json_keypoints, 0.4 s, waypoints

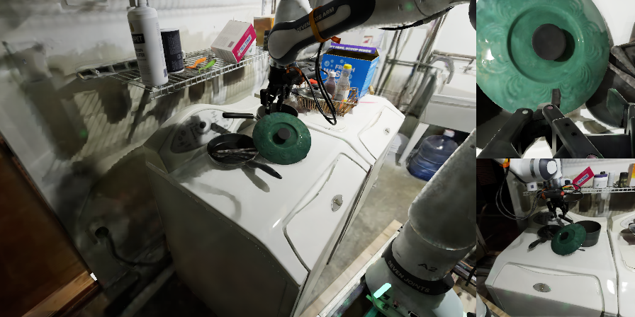R 569 -53 192, 13 -5 -99, -3 100 -6, 49. Camera 18 532 547, 64 -49 -59, -60 -80 2
{"arm": {"points": [554.2, -46.8, 311.3, 570.2, -87.7, 194.4, 568.3, -18.5, 190.4]}}

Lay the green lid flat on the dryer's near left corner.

{"arm": {"points": [452.8, -50.5, 257.4, 502.3, -131.0, 167.0, 507.6, -30.5, 140.4]}}
